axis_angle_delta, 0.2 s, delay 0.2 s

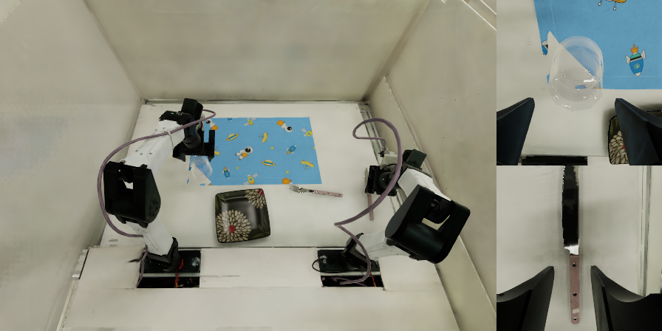R 250 -449 38, 43 -6 -90, -15 -99 0, 41. L 354 230 120, 31 1 -95, 1 -100 -1, 94. Camera -111 43 853, 50 -1 -86, -1 -100 0

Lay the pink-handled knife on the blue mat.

right position: -1.6 0.0 -1.7; rotation: 0.11 0.98 -0.14 3.6; gripper: 4.2
left position: -0.9 -0.1 2.5; rotation: -0.46 0.89 0.07 1.3; gripper: 9.5
